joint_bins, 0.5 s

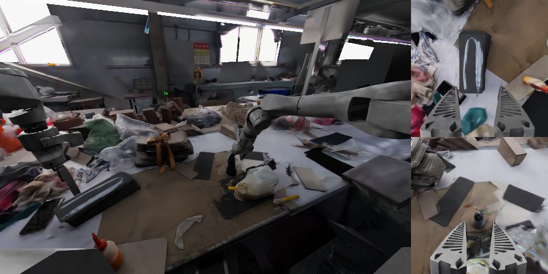R joints 10 -40 -105 -80 127 -45 -35, 426 -150 110, 43 11 -90, 25 -97 0, 74. L joints -61 72 159 -87 -39 58 -63, 173 551 173, 0 -1 -100, -55 -84 1, 119. Base. Camera -239 23 587, 90 -1 -45, -1 -100 0

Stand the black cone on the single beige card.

107 149 132 163 106 132 148 158 128 128 128 128 128 128 128 254 128 128 128
